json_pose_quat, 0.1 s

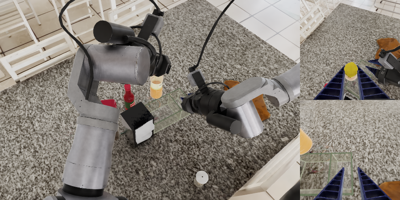R 440 -136 74, 76 -4 -65, -6 -100 0, 31. L 493 -43 273, 38 -66 -64, -87 -50 0, 26. Camera 121 230 770, 46 -30 -84, -55 -83 0
{"right": {"position": [0.440, -0.136, 0.074], "rotation": [0.011, 0.907, -0.029, 0.421], "gripper": 0.031}, "left": {"position": [0.493, -0.043, 0.273], "rotation": [0.212, 0.785, -0.452, 0.366], "gripper": 0.026}}

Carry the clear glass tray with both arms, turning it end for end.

{"right": {"position": [0.439, -0.138, 0.061], "rotation": [0.013, 0.907, -0.029, 0.420], "gripper": 0.026}, "left": {"position": [0.518, -0.056, 0.265], "rotation": [0.213, 0.786, -0.451, 0.364], "gripper": 0.013}}
